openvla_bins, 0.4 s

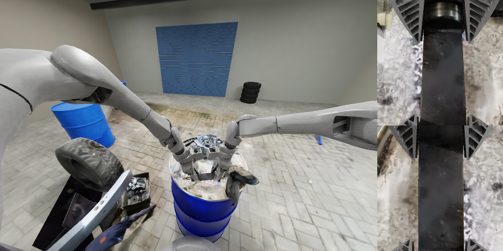R 155 303 659, -20 85 48, -9 -51 86, 45. L 53 308 653, 40 77 50, 8 51 -86, 43. Base. Camera 669, 0 -86 -51

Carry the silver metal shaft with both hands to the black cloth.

130 130 124 128 104 117 72 131 134 115 128 105 118 69 128 128 128
